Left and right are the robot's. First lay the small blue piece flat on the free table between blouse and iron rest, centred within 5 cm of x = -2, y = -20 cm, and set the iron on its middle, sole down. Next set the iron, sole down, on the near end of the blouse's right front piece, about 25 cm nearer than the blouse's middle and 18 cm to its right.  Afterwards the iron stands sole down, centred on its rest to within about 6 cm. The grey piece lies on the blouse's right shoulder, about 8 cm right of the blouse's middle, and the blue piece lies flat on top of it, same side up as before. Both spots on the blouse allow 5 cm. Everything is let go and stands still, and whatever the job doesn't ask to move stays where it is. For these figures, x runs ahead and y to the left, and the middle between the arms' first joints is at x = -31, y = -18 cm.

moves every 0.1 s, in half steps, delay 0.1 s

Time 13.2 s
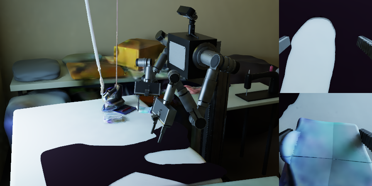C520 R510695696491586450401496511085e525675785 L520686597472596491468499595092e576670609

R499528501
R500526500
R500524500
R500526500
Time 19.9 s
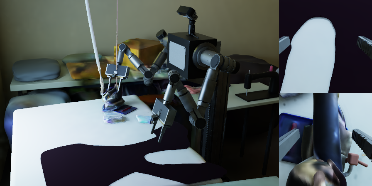C520 R455683757480588458409499542070e516656761 L520686597472596491468499595092e576670609

R501514501
R500512500
R500506500500502500460
R500500500500502500460
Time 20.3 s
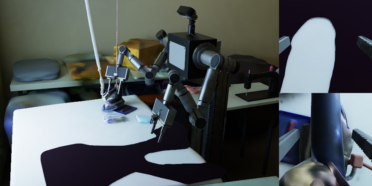C520 R455685757480588458409499541059e518657761 L520686597472596491468499595092e576670609

R501500499500500500460
R500500500500500500460
R500502500500500500464
R500500500500500500464
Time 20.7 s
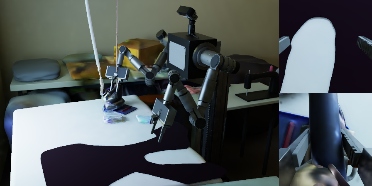C520 R455685756479588458409499542037e518657761 L520686597472596491468499595092e576670609

R500500500500500500464
R500494500
R500488500
R501486501
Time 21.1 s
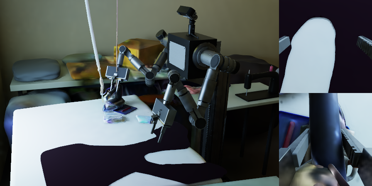C520 R455685757481589458409500542036e518657761 L520686597472596491468499595092e576670609

R500484500
R499478499
R499472499
R499468499
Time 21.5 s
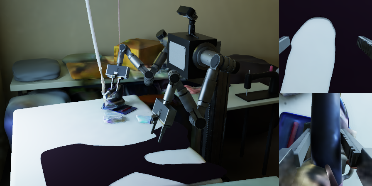C520 R456681757481589458409501542035e516655761 L520686597472596491468499595092e576670609

R497470497
R497470497
R499470499
R497468500
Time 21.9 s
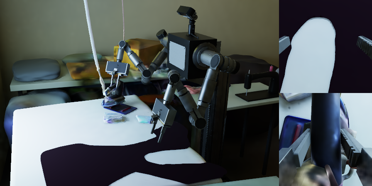C520 R456675756481589458409501542035e512653761 L520686597472596491468499595092e576670609

R499470499
R499480499
R499492499
hold
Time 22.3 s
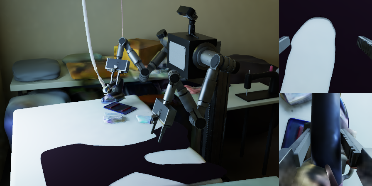C520 R456671756481589458409501542035e509651761 L520686597472596491468499595092e576670609

hold
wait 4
R498496496e499500501
R498488482500498506490e503506503
R501480463499494510490e509512502
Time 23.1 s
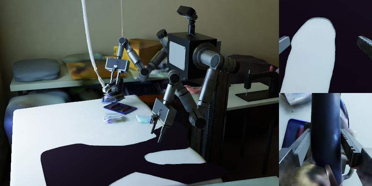C520 R455670755480588458409499542035e510652761 L520686597472596491468499595092e576670609

R506474443499492513490e512516505
R517472426499490513490e516520506
R535472409499484513490e519522509
R558478399499480510490e522526509
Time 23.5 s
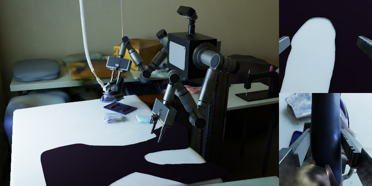C520 R459664740475586455407492535035e513656763 L520686597472596491468499595092e576670609

R579490396497478506490e525528512
R601504397497474503490e526530513
R617516409500474497490e525528515
R630526421504474493490e522526515
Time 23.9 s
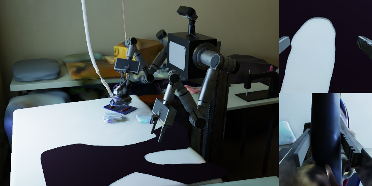C520 R480664718482585450402491519035e517661766 L520686597472596491468499595092e576670609

R628532441504476490490e520522513
R621536460505476488490e520522513
R607536476507480490490e516518512
R577526487507488493490e512512508
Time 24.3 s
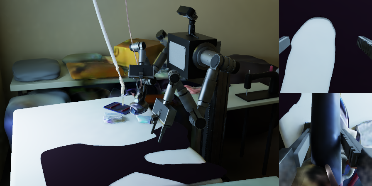C520 R507671709498588453400498502035e521665768 L520686597472596491468499595092e576670609

R546516494504492496490e507506504
R515504498e503502503
R501500499
hold
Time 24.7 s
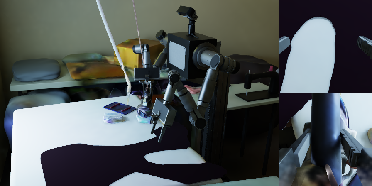C520 R513673708501589454400500498035e522666769 L520686597472596491468499595092e576670609

hold
hold
hold
hold
